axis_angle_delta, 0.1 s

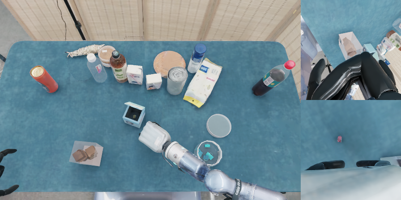R 382 -15 62, 4 -1 -100, 43 90 0, 21, tips -9 99 109, -24 119 137, -27 79 86, -39 82 70, -56 79 65. L 243 406 205, 37 -54 -76, 91 5 41, 99, tips 14 74 134, 26 160 137, 30 80 88, 41 83 68, 58 79 64. Camera 235 -11 846, 36 2 -93, 4 -100 0

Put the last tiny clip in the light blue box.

right position: -0.6 -0.3 -0.6; rotation: 0.17 0.76 -0.62 2.3; gripper: 2.7; ring: 0.0 0.0 0.0; little: 0.0 0.0 0.0
left position: 0.0 0.0 0.0; rotation: -0.04 0.89 0.46 0.1; gripper: 10.1; thumb: 0.0 0.1 0.0; middle: 0.0 0.0 0.0
